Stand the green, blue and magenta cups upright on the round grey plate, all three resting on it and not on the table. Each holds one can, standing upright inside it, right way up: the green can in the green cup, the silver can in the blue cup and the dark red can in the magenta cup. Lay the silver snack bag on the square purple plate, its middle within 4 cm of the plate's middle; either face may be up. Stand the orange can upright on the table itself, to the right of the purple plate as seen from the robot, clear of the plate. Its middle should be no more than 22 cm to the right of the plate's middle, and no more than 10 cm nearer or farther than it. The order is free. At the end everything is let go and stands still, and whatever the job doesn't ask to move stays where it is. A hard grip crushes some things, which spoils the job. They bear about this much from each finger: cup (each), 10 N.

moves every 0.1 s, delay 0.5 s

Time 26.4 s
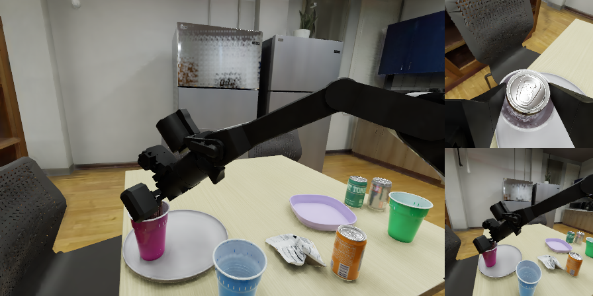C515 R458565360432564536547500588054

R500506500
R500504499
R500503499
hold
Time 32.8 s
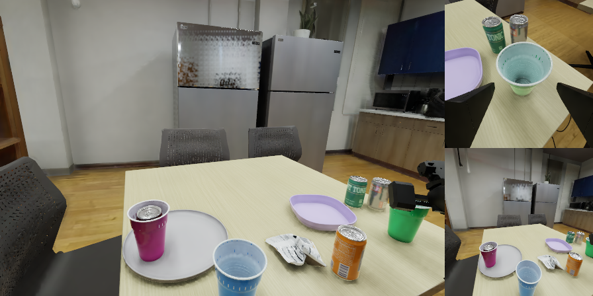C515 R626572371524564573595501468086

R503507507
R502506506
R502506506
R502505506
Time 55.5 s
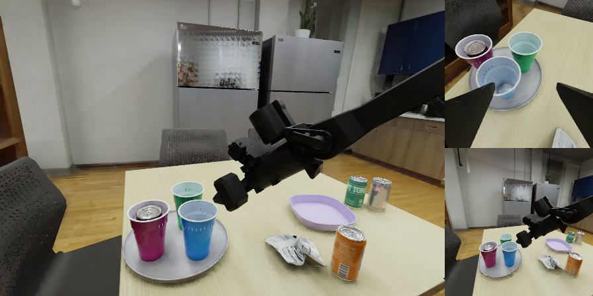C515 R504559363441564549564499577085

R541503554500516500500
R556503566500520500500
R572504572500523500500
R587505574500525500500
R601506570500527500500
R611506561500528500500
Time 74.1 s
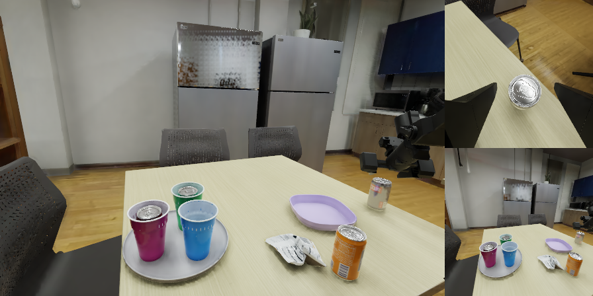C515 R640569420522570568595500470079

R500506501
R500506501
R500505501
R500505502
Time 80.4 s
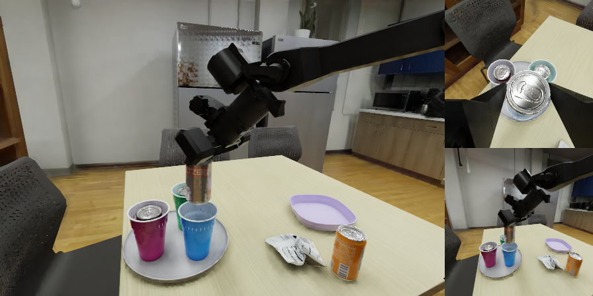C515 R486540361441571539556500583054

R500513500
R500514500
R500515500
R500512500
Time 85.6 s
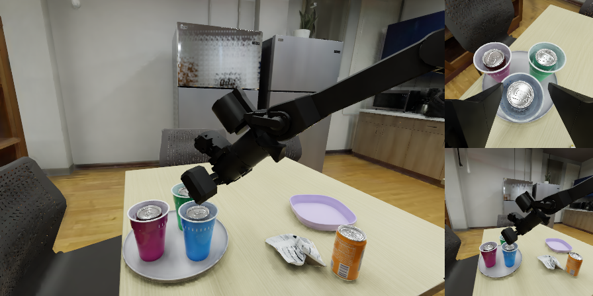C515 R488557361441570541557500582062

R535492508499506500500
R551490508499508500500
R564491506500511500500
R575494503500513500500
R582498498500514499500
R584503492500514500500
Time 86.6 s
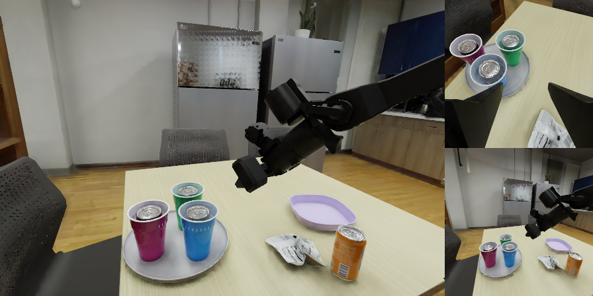C515 R519552364449570550570500571062

R549526478500512500500
R538524480500510500500
R528519485500507500500
R516511491500504500500
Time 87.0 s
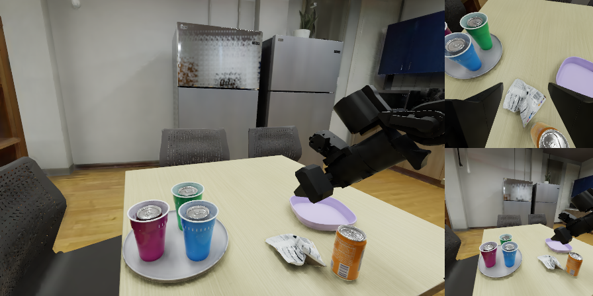C515 R550555358461570559583500555062

R506504497
hold
hold
hold
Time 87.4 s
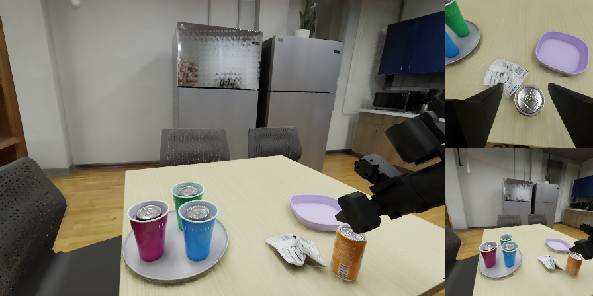C515 R569564349471570565591500542062

hold
R499505501500500500518
R499510501500500500518
R499511502500500500509
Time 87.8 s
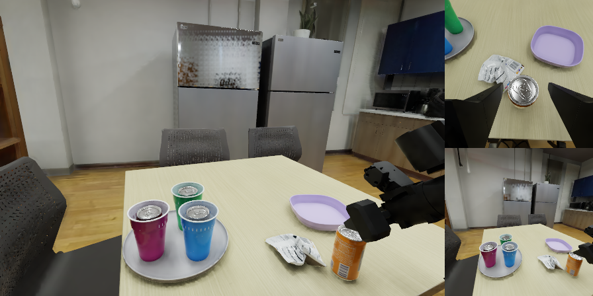C515 R571566348472570565592499539062

R499509502
R499508502
R499508501
R499506501
R499505501
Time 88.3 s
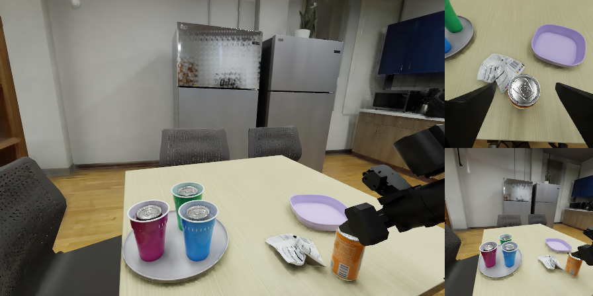C515 R571569348472570565592499540081

R500505501
R500505501
R500504502
R499504501
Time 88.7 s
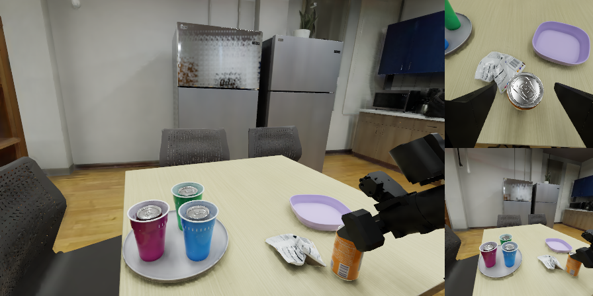C515 R570572349472570565592500540079

R499505501
R499505501
R500504501
R500504501
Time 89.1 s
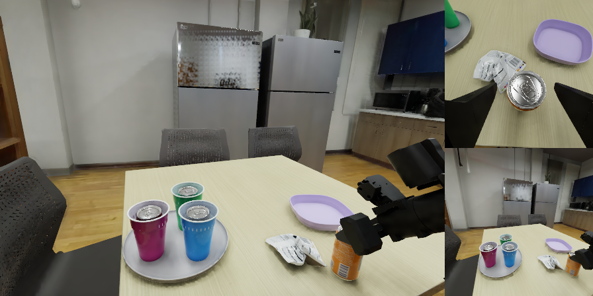C515 R570574349472570565592500540079

R500504502
R499504501
R499505501
R500504501
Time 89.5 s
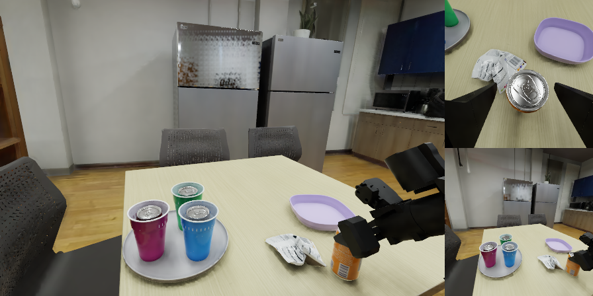C515 R570576349472570565592500540079

R500502500
hold
hold
hold
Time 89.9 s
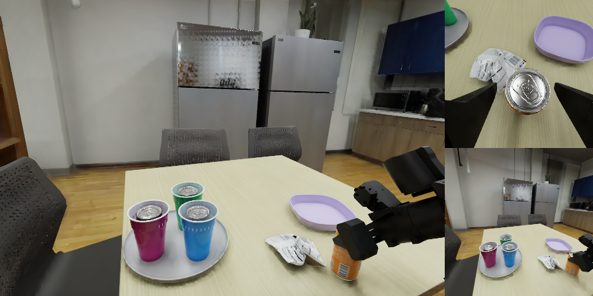C515 R570577350472570565592500540079

hold
R500500500499500500469
R500500500499500500469
R500499501500499500482
R500500501500500500495
R500500500500500500495
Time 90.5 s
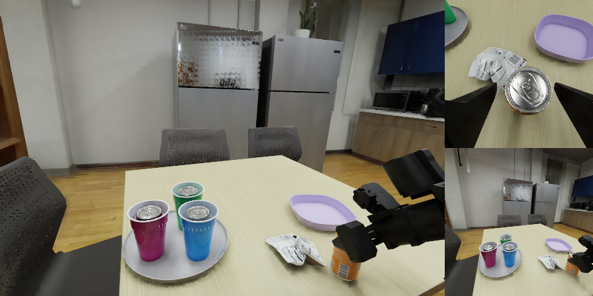C515 R570578350472570565592500540079

R499500500500500500495
R500489500500500500505
R501477500
R500464501
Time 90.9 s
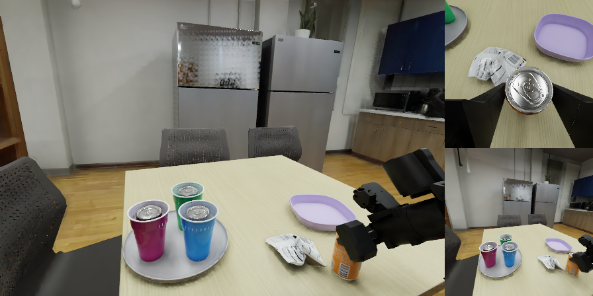C515 R570578350472571565592500540054

R500459501
R500456500
R500457499
R499473500
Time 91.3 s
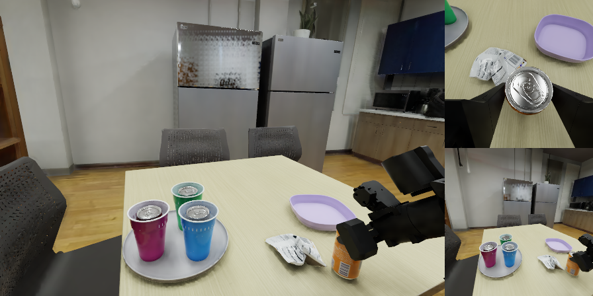C515 R570574350472571564592500540054

R499490501
hold
hold
hold
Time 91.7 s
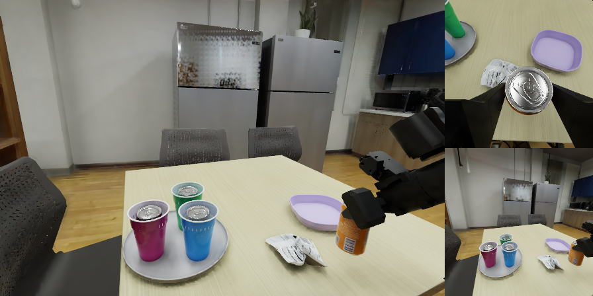C515 R570558350472571565592500540054

R501498503
R502496510500502500500
R505492520501505500500
R507489530501507500500
R512488540501509501500
R517489549501511501500
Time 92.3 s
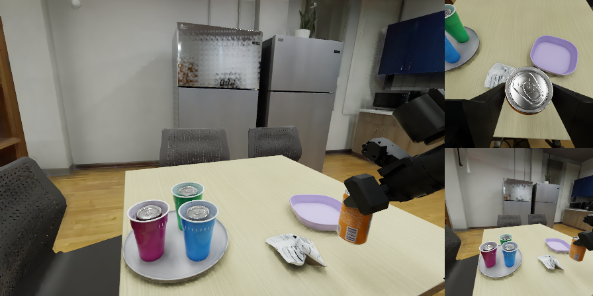C515 R570556350472571565592500540054

R522493556500512500500
R527496561500513500500
R534501564501514500500
R541507564501514500500
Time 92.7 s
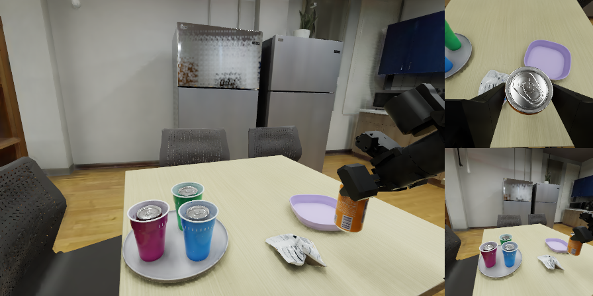C515 R572553359477571567594500533054

R546513562501514500500
R551518558501513500500
R553522552501513500500
R552524544500512500500
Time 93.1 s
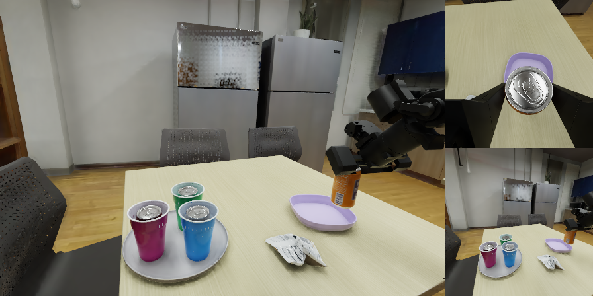C515 R582551381488571570599500517054

R547523536501510500500
R541521527501508500500
R531516519501506500500
R519509511500504500500
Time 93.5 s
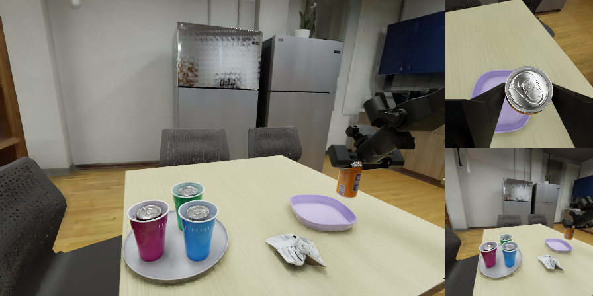C515 R604559408504570571600500495054

R507503504
R501499502
R500499501
hold
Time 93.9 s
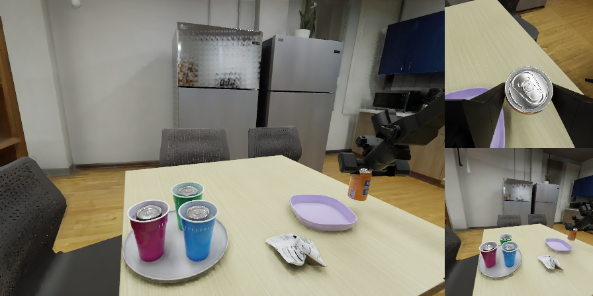C515 R619568418512570570599500484054

hold
hold
R500501500
R500503500
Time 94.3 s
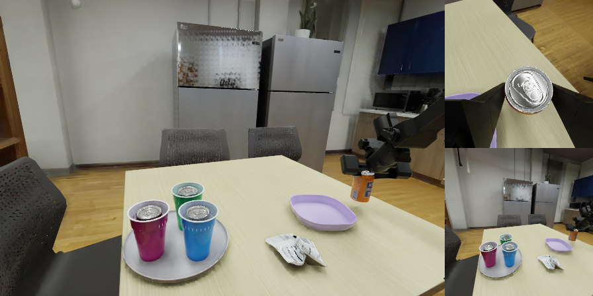C515 R622570420513571570598500482054

R499505500
R499506500
R500505500
R500505499
R500505499
R500505500
R500503500
R501504499
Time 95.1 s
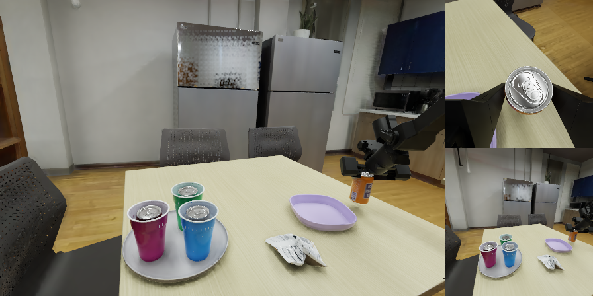C515 R621572420513571570598500482054

R501505499
R500505500
R500505500
R499504500
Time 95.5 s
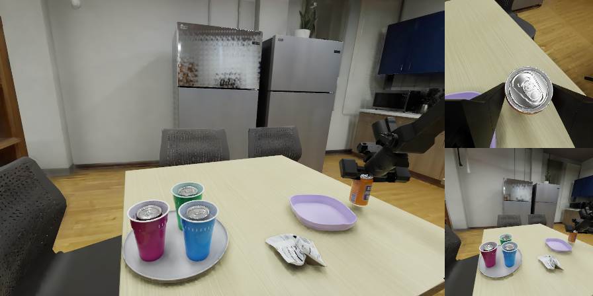C515 R621574420513571570598500482054

R500505499
R500504500
R501505500
R500504500
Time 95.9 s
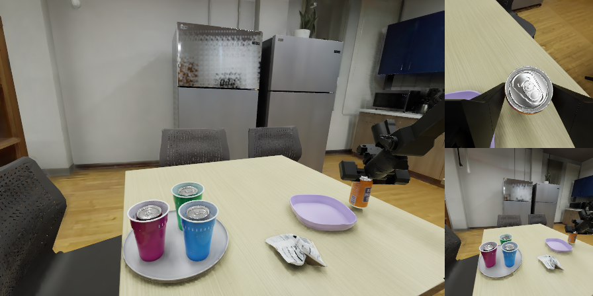C515 R621575420513571570598500482054

R500502500
hold
hold
hold
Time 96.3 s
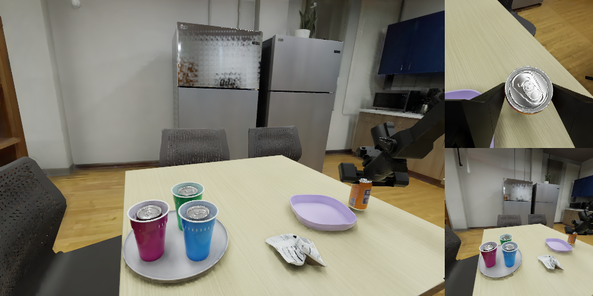C515 R621577420513571570598500482054

R501500500500500500533
R500500500500500500533
R500500500500500500522
hold
hold
